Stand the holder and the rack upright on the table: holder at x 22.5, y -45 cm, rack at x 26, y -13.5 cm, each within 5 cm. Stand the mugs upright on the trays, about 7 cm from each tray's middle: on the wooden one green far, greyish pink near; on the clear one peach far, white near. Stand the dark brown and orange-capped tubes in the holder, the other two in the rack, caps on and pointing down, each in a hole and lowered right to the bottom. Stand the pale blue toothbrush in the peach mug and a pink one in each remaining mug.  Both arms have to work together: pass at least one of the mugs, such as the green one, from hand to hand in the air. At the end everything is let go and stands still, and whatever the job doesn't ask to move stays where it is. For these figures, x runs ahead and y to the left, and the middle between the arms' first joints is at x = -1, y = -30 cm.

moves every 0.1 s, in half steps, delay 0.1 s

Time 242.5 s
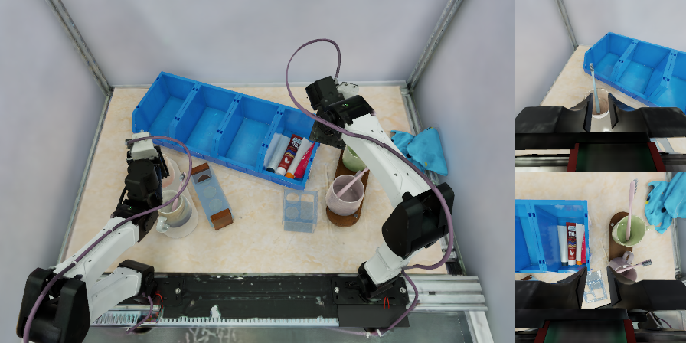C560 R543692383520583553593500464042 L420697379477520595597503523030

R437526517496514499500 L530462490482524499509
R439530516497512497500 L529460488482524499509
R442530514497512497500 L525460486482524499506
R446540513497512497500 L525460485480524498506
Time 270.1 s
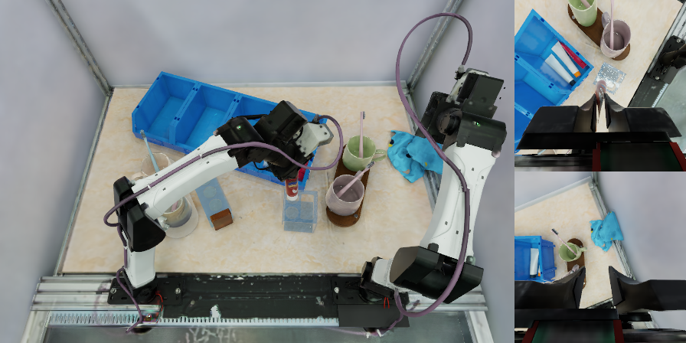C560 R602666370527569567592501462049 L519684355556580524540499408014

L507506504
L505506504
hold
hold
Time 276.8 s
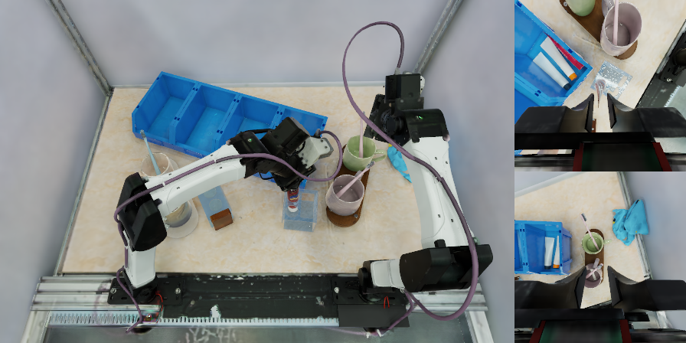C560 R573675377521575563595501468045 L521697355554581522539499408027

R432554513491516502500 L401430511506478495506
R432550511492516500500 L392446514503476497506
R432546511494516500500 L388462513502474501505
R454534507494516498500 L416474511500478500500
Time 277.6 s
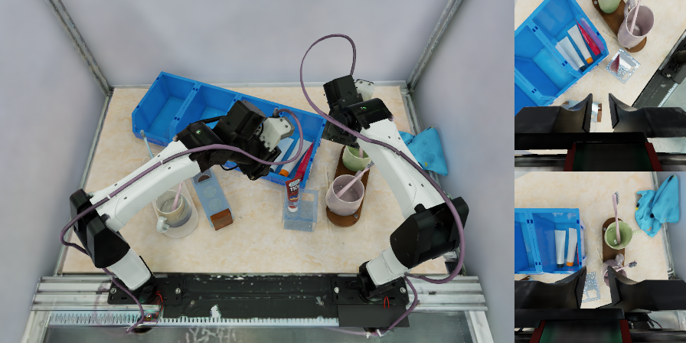C560 R550688382520580556593501464045 L499683359554577534553500415032

R450530506495512496500 L414468510502478499507
R452530507495512496500 L414472508502476499507
R438530511494512498500 L399476510500474500505
R453528505495510496500 L417480505500478500500
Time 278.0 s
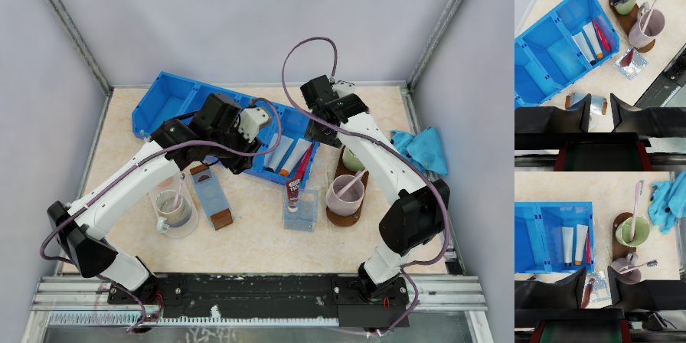C560 R540692385519582554593502464045 L487678362552575542561501421039

R455534504495510496495 L417474505500478500500
R458536502495510494495 L418478503500480500500
R445540509495510496500 L405476505498476499500
R457534504495508494500 L420480502498482499500
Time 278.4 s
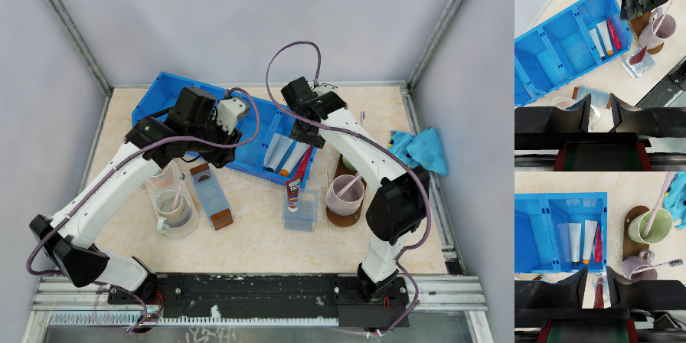C560 R530697387519584551593502463040 L476673365548573548570502428039

R462546501495508494500 L424476496501484498507
R468552501497510495500 L424476496501486498507
R463556504497510495500 L416472501501484496505
R465550506499508496500 L428474498501486498500
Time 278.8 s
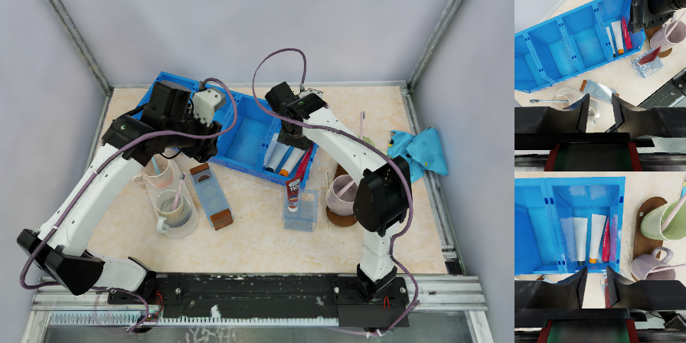C560 R523704387519586547593501462040 L465670367543572554577501437045

R479530506503506497500 L442474493501490498500
R494508507505506497500 L454474493502494499500
R502496507507506498500 L456470495503494497500
R505496504506506495500 L457468496505494497500
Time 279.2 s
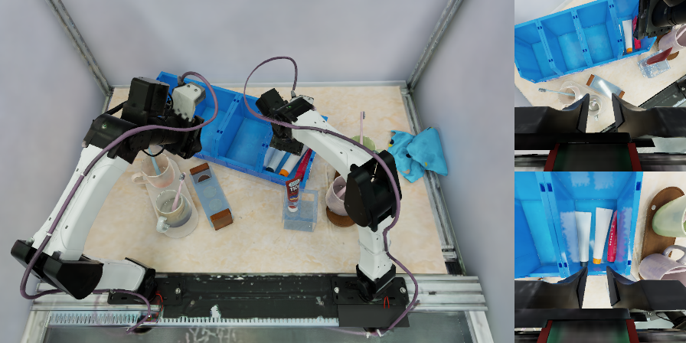C560 R519710388519587545592499462040 L455668369539572557582500443045

R505496504506506495500 L465468492506496495500
R505496504506506495500 L471470492505498497500
R504496501505506497500 L476472491
L478474491505500497500
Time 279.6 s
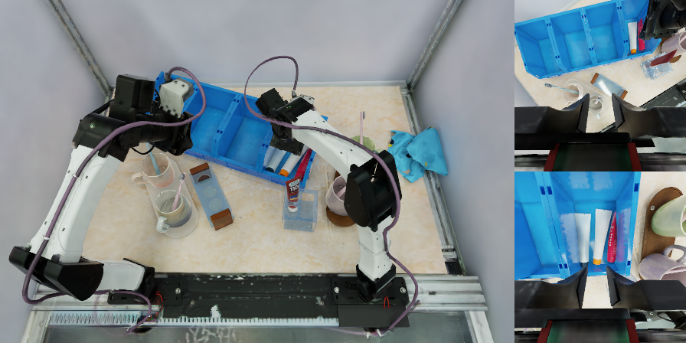C560 R519709388520586546592500460040 L450666370538572559584500446045

L478476491505498497500
L478478491
L482480491
L488480490
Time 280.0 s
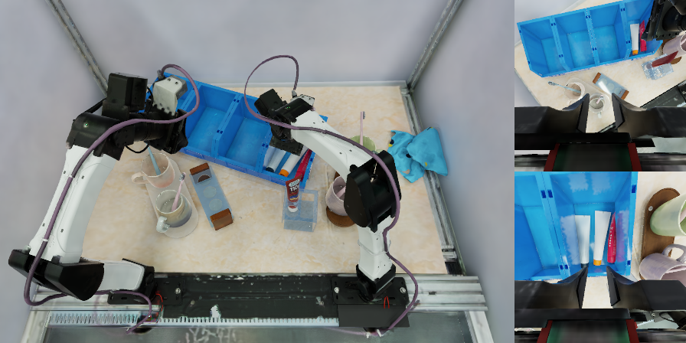C560 R519709388522585547591500459040 L448665370537571560585499448045

L493480490
L495480490
L495480490
L495482490
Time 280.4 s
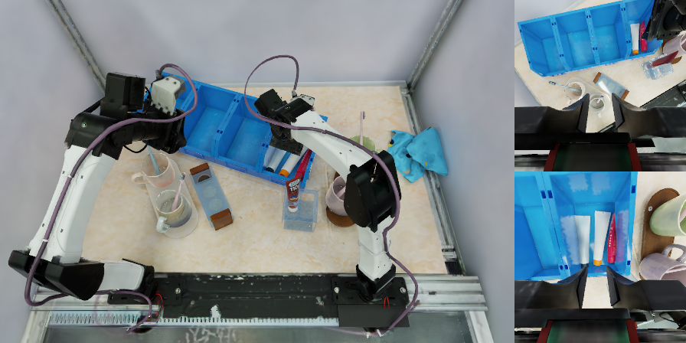C560 R519709388522585547591500459040 L447665370537571560585499448045

L495484490
L496488493
L499494498
hold
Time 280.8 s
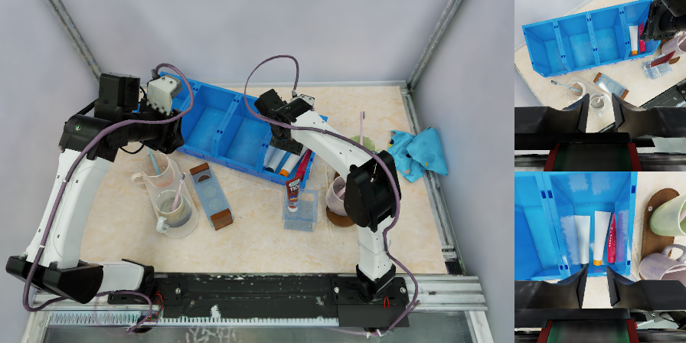C560 R519709388522585547591500459040 L447662369538569561585500447045

L501506502
L501506502
L501506502
L501506502
L501506502
L501506502
L499506502
L501506502
L499506502
L499506502
L499504502
L501504502
L499504502
L499504502
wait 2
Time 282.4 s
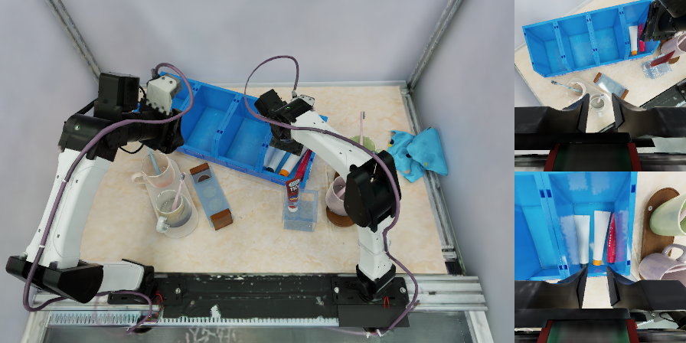C560 R519709388522586547591499459040 L447662369538569561585500447045

hold
R503526503493500502500
R507554506486502506500
R509582511478504510504
R511602518474504511500
R507598519476504510500
R500604513479500506500
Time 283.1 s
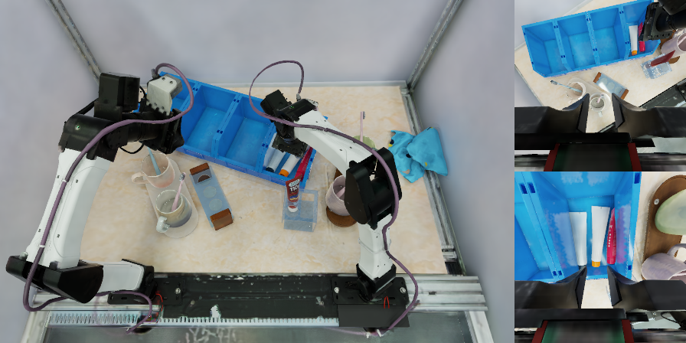C560 R521716389519590540590500456044 L447662369538570561585500447045

R494596507484498506500
R491574508490498505500
R495572511493498502500
R497570510
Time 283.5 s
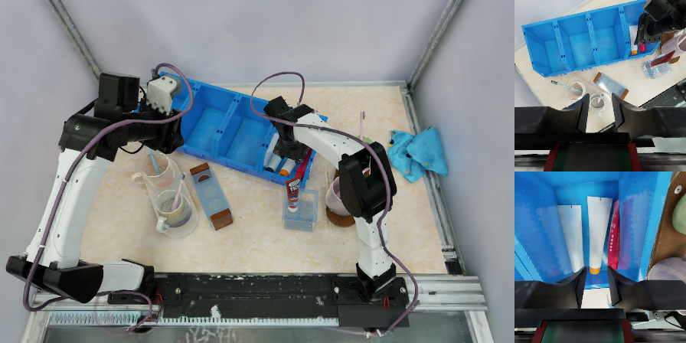C560 R521726389517592534590500456044 L447662369538570561585500447045

R500562508
R500562506
R500558508
R500552508
